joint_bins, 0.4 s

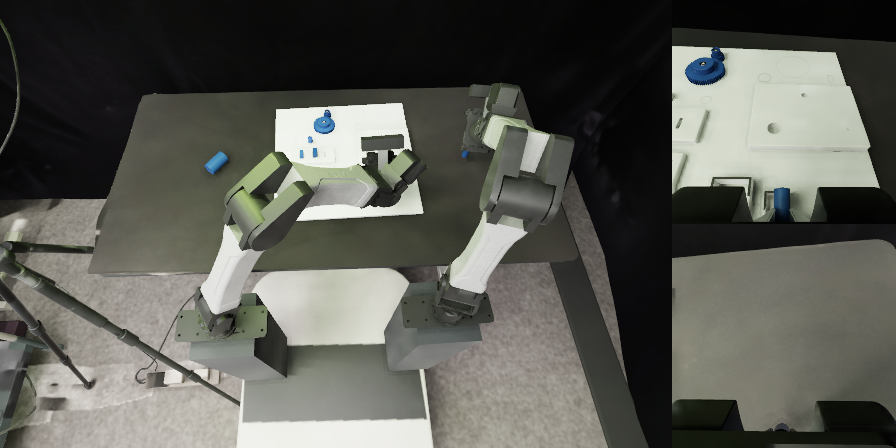R joints -19 102 63 -10 -6 -6, 412 -379 58, 66 -12 -75, -18 -98 0, 13. L joints -59 122 83 -11 -45 -44, 339 -130 42, 83 -3 -55, 0 -100 4, 11. Camera -192 2 830, 46 -2 -89, -6 -100 -1

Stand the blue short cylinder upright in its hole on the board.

128 128 128 128 128 128 9 128 128 129 125 128 127 2
